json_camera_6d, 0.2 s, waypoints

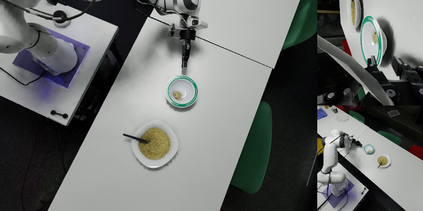R 129 -199 798, -7 97 23, 2 -23 97, 35. Camera 829, 0 -15 -99
{"arm": {"position": [0.129, -0.199, 0.798], "rotation": [-0.997, -0.074, 0.008, 0.025, -0.230, 0.973], "gripper": 0.035}}

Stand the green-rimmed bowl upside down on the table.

{"arm": {"position": [0.123, -0.151, 0.810], "rotation": [-0.997, -0.073, 0.016, 0.033, -0.238, 0.971], "gripper": 0.035}}
